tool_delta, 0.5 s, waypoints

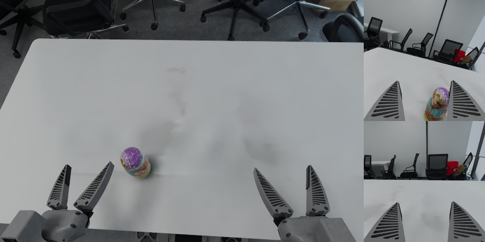R 226 537 120, -4 34 94, 100 1 4, 119. L -258 544 136, 11 32 94, 96 -26 -2, 119. Camera 745, -3 90 44, 100 3 0

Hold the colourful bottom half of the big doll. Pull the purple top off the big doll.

R425325544550505484500 L449508511465508524500
